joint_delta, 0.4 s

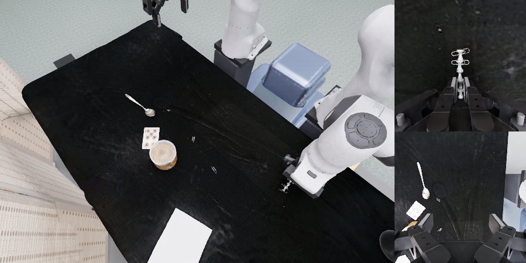R joints 0 -41 -1 -153 0 113 46, 330 -258 318, 0 0 -100, -100 3 0, 85. L joints 0 3 6 -171 0 174 -44, 305 279 34, 0 1 -100, 7 -100 -1, 10. Camera 651 206 704, -30 -34 -89, -74 67 0

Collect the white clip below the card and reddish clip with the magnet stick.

L522537467508461534530490
